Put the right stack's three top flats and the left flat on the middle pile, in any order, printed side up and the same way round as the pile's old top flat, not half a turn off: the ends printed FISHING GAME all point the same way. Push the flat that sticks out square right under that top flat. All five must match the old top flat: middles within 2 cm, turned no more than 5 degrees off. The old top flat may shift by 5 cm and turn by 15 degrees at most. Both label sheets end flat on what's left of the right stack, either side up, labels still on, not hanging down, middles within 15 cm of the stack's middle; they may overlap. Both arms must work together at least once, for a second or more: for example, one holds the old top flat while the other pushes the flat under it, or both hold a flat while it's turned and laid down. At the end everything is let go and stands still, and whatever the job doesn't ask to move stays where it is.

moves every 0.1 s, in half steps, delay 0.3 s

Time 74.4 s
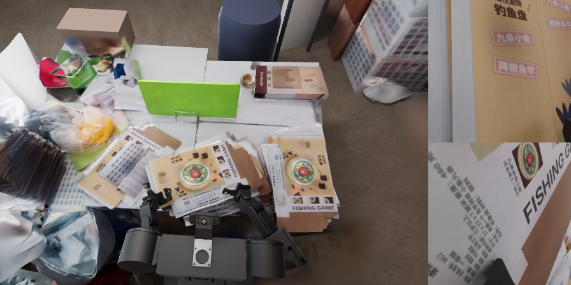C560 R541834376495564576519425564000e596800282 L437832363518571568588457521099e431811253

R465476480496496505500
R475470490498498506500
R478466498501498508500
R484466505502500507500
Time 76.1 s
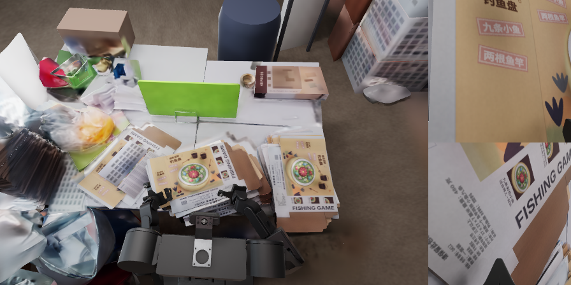C560 R534828371493568573517428568000e594801282 L437832363518571568588457521099e431811254

R496498499
R496498499
hold
hold
hold
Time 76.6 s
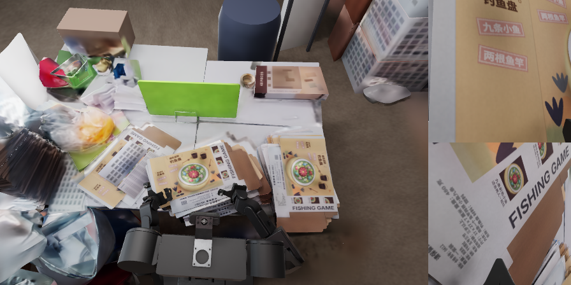C560 R534826372493567574518428567000e594801283 L437832363518571568588457521099e431811254

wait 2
R469504504500496500500
R441506507500494500500
R420508508499490502500
R421516507497490498500
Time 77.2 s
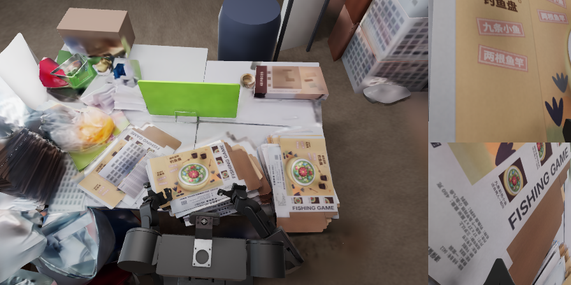C560 R533826372492567574518428567000e592801284 L437832363518571568588457521099e431811254

R430518509498492496500
R427518509498492499500
R427518506498490496500
R427520506498490496500
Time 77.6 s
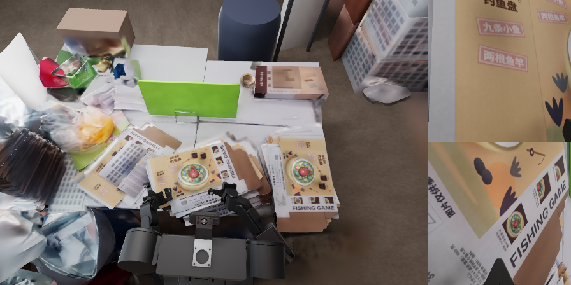C560 R519825374487566574516428567000e584805289 L437832363518571568588457521099e431811254

R428516507498492496500
R428520507498492496500
R425520508500490497500
R429520506497490498500
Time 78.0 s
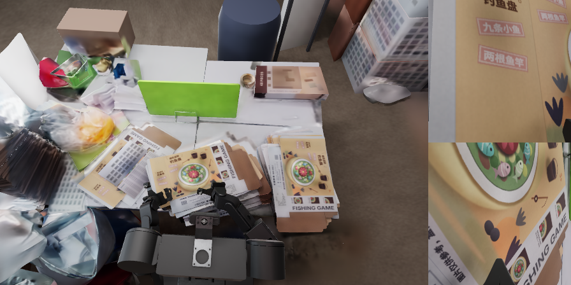C560 R506826375483566573512428568000e576807294 L437832363518571568588457521099e431811254

R449534501498494496500
R466548499498496496500
R487558490497496495500
R499550489497498495500
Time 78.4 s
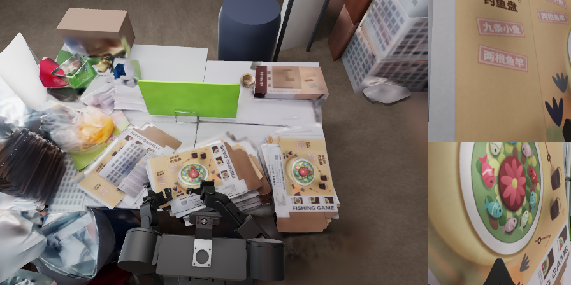C560 R490828377479566572509428569000e565808300 L437832363518571568588457521099e431811254

R504538485497498495500
R506538482497500495500
R508532476497500495500
R509528472497498495500
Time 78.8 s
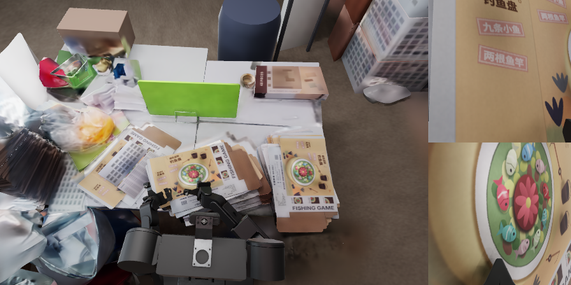C560 R487833378477566572508428568000e563808301 L437832363518571568588457521099e431811254

R510526467497498495500
R508524463497498495500
R511526463498498493500
R514526463498498493500
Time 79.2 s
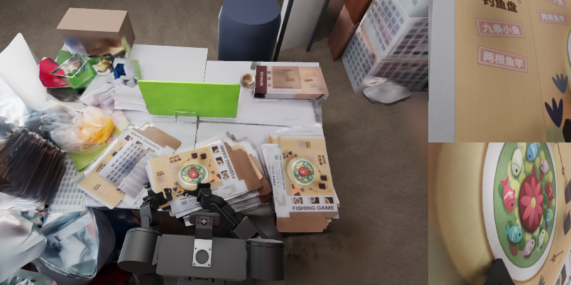C560 R487834376477565572509427568000e563809299 L437832363518571568588457521099e431811254

R517502468497498495500
R518480471497498495500
R513456490
R509444505
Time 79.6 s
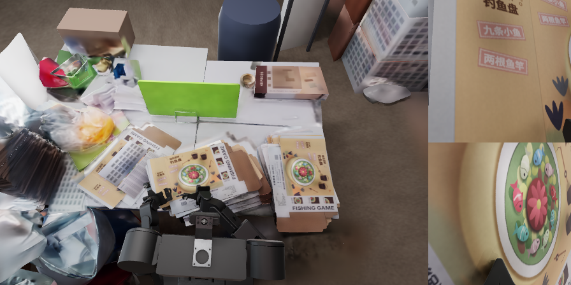C560 R486834373477565573509427568000e563810297 L437832363518571568588457521099e431811254

R509464507
R508482509
R506500502
R506506499
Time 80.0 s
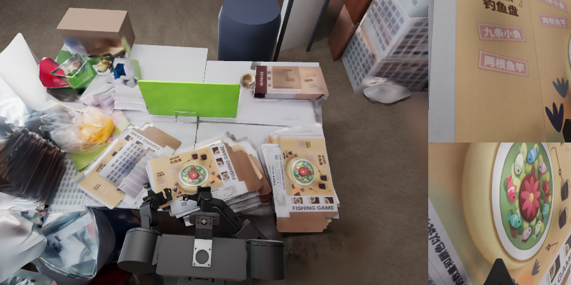C560 R488827369478567571506429570000e564810296 L437832363518571568588457521099e431811254

R506506499
R506506499
R506506499
R503504500
R503504500
hold
R531502506500504497500 L490498497
R559500516500510500500 L479498494
R584502522500514500500 L471494492
R590500522501514498500 L472472493499498502469
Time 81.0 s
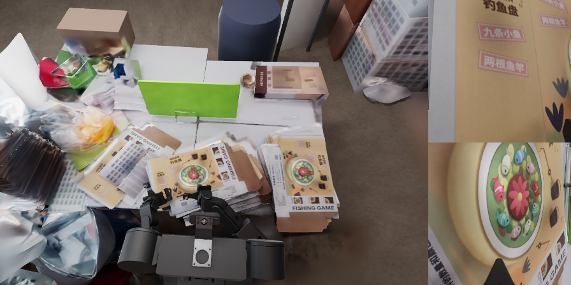C560 R488825370478566571507428569000e565809297 L437832363518571568588457521099e430811254

R579500516502512501500 L479452494499500502469
R577500515502512501500 L483434499503500502482
R580502514500514500500 L480448502508506506487
R582500516500514500500 L477464507510510510489
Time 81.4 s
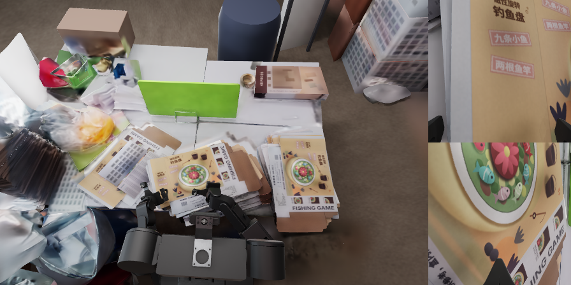C560 R500825374484566573511428568000e571808296 L434831363519572567588457521087e428811254

R579500516500512500500 L471478505506510512492
R582500516500512500500 L471490505505514514494
R582500516500514500500 L469496507506516515494
R582502516500514500500 L464506504505516516500
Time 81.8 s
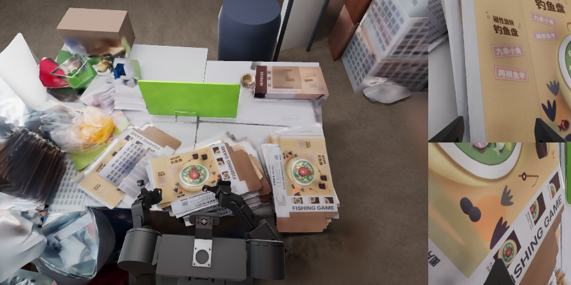C560 R516825378490566575518427566000e579806293 L430822362519571568591461515055e422809254

R580502514500514500500 L464514504503516515493
R585506515500514500500 L462522500502516517493
R585508515497514500500 L460524499501516518500
R586512514496514499500 L462522500500516516494
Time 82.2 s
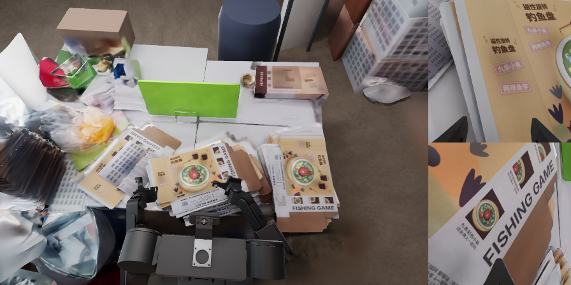C560 R530824382495565576524427564000e586804290 L426818364521567571596471499048e413806255

R586508517498514499500 L463520502500516516494
R586508517498514499500 L462520500500516516500
R588510518498514499500 L460522499502516517493
R588510518498514499500 L460522499502516517493
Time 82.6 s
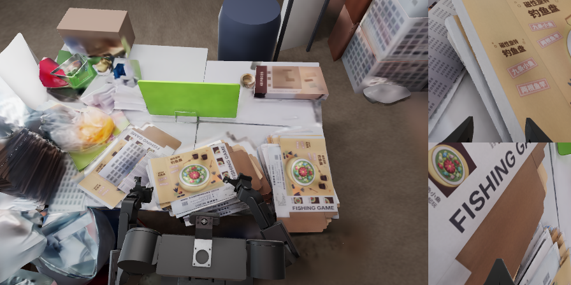C560 R544824386501565576531427561000e591801288 L421819366523567571597483485038e403801255

R588510518498514499500 L463522499499514517500
R588510518498514499500 L462522500501514518494
R586510519498514499500 L463520502502516517494
R587508522500514500500 L460524499501516518500
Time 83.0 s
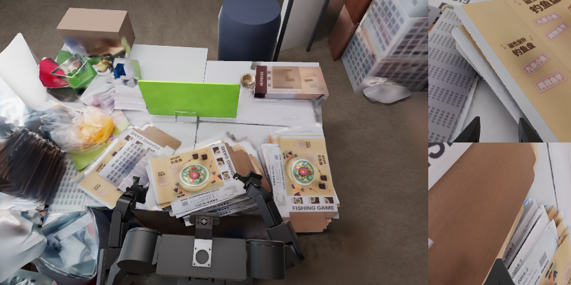C560 R556824389506565576535427559000e596799287 L416819367525565571596493472030e395796255

R587506522500514500500 L460524499501516518493
R589510519498514499500 L463524499499516517493
R588510521498512499500 L463524499501516518500
R591510520498512499500 L463522502502516517494
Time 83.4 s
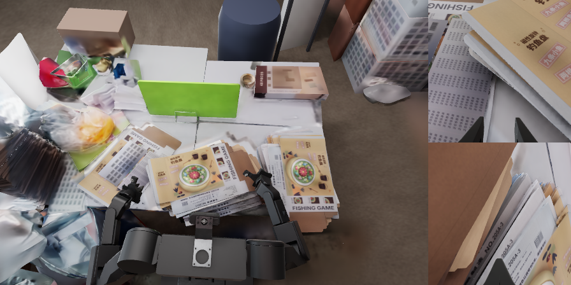C560 R572826392511565575541428556000e600796286 L409820369526565572591509459022e386790258

R591510520501514498500 L462522503502516517494
R589510519500514500500 L459522504502516517500
R588514518498514499500 L459522504502516517500
R592510519498514499500 L458522505504516518500
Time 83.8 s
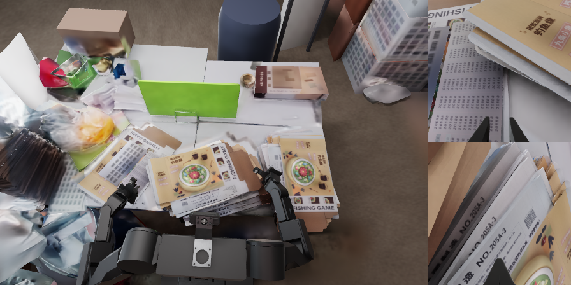C560 R586828396516565575545428553000e604793287 L404822369528565571583521448013e380784260

R592510519498514499500 L461518508503516515500
R595510518500514497500 L461518508502514517488
R593510517498514499500 L460518509504516518488
R593510514498514499500 L464518507505516516500
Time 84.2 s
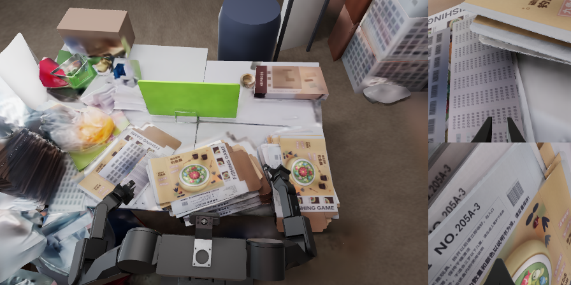C560 R600831400520565574549428549000e606790290 L398826369530566569572533438011e375779262

R565504508500510497500 L453524509505518519500
R538502500498506496500 L447528509507524523500
R514500498 L440532512506524525500
R511498499 L439532513506524525500
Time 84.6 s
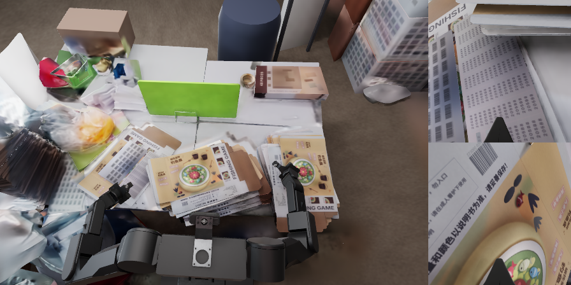C560 R612833404524565573553429546000e608787293 L393828371531566569560543432000e371774266

R510498500 L440536512506524525500
R510498500 L437540509506522525500
R510498500 L435542508506522525500
R507496501 L435544508506522525500
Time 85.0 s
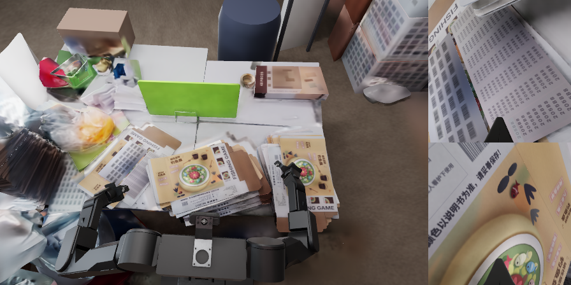C560 R615833404526565572554429545000e608787294 L384833374535566567533558425000e367768273

R506498499 L438540508504520524500
L444534504504516521500
L452526503503512515500
L467520500501504508500
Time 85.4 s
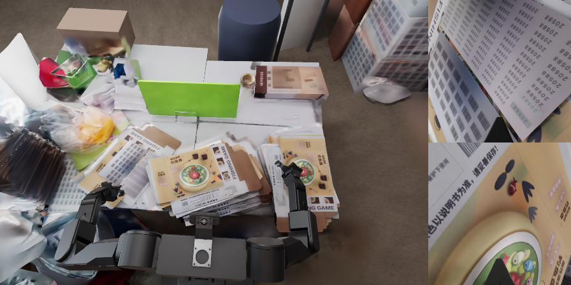C560 R617833404527565571553428545000e608786294 L375840376536567565507567426000e366765280

L473518502501504508500
L479518501501508508500
L478516503501506508500
L482518501501504508500
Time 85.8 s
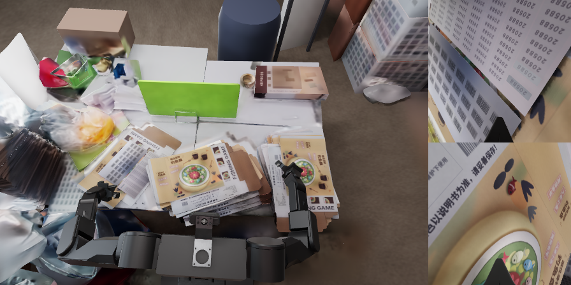C560 R617833404527565571553428545000e609786294 L368843377535569564494569428000e366765285

L487520500501504506500
L490520503502506504500
L490520503502506504500
L493518499
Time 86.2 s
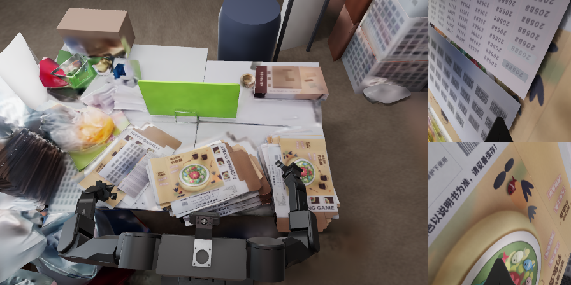C560 R617833404527565571553428545000e609786294 L364844378534570563486570430000e366765287

L497514498
L501510498
L503510500
L503510500
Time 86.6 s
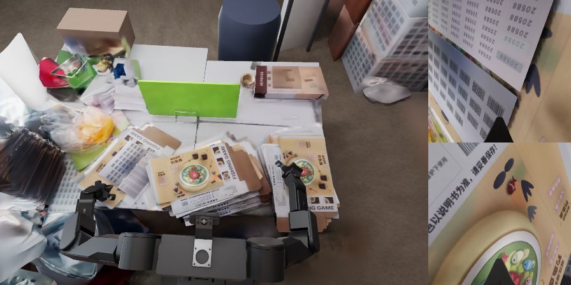C560 R617833404527565571553428545000e609786294 L362846378535569563482571432000e367766289

L503508500
L503504500
hold
hold
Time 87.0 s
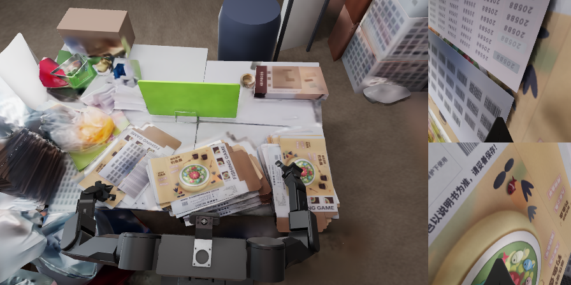C560 R617833404527565571553428545000e609786294 L362847378535570563482571432000e367767290

R501522498 L497522498
R504544495 L497546495
R497552490 L496550489
R487546490 L494540485
R479536491 L486522489
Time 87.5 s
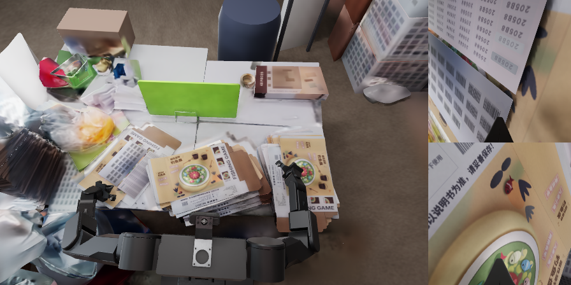C560 R618833404527563573553427544000e609786294 L362849378535569563481572433000e368768291

R476538489496496505500 L488524486
R471532475496496505500 L485522470
R476524463 L480520457494498501500
R476520440498504503500 L471518439494498501500
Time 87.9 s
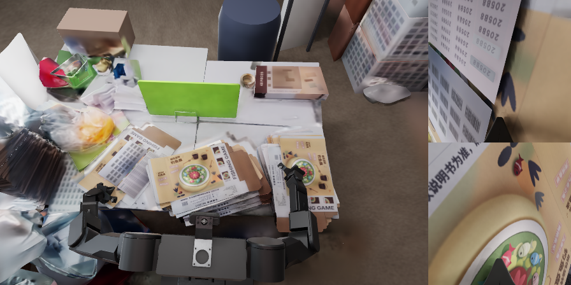C560 R621838403529563572552427543000e608787293 L361853378536568564481573434000e371771293

R479522423498510503500 L459518425492496501500
R483522441498506503500 L466520436490498503500
R486520441496506502500 L466520436490498503500
R485522428495512503500 L466518433492498501500
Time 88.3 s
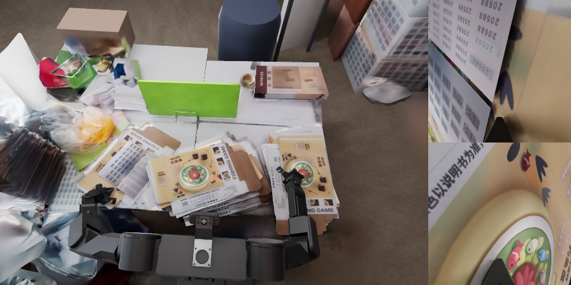C560 R619839396531562572554426541000e608789287 L360853376537566566482574436000e371772292

R483522441496508505500 L470518438490496503500
R483520441496506505500 L462520432490494503500
R483522428496512505500 L463520428492496501500
R483522441496508505500 L468518440492498501500
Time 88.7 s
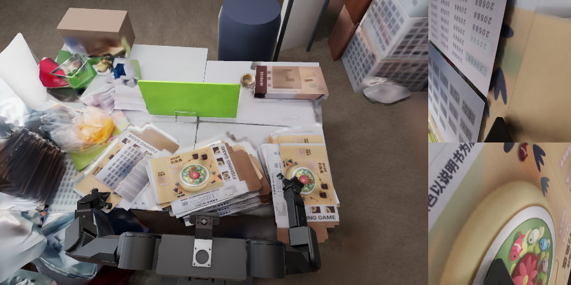C560 R620840386536562570556426537000e608791277 L356853369537566565481574436000e369770288

R482520442496508505500 L466520443490496503500
R483518431496512505500 L466518440490496503500
R480522441496506505500 L469518445490496503500
R474518462498500506500 L474498449490494503500
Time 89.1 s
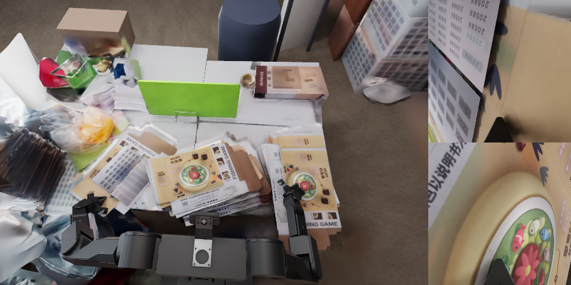C560 R620840376541562567558426533000e608791268 L352853364537566565481574436000e368769285

R476518466499500507500 L476474456490494503500
R477498464498500506500 L498456450502490504500
R480474474497500508500 L518438471520480503500
R469452478503502490500 L557442469524484501514
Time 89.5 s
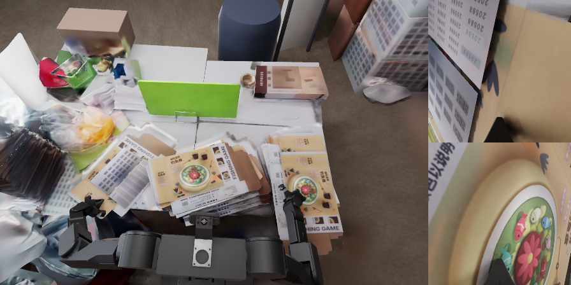C560 R621841368544562565559425531000e607791261 L349853358535568565483573433000e367767281

R465436480511508473500 L568448472527484501506
R443452468513506477514 L574462467526484500508
R428476456511502483506 L576478465525482497500
R434502458502500494505 L569494470518488494500
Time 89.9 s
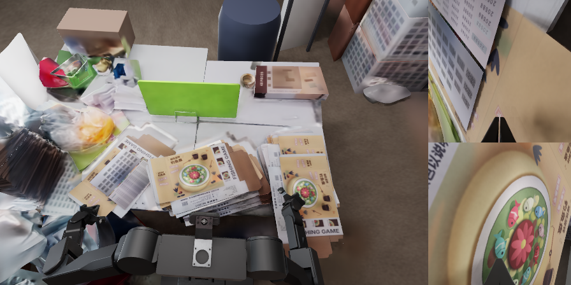C560 R620836361551560562556422529000e607791255 L350846349519561577491579439004e363759266

R440510453501500498500 L561504467514490495510
R448502447507502495507 L549494473517486501510
R439514429504502495507 L559494467518484499506
R449520452499500502505 L547502473508492496500
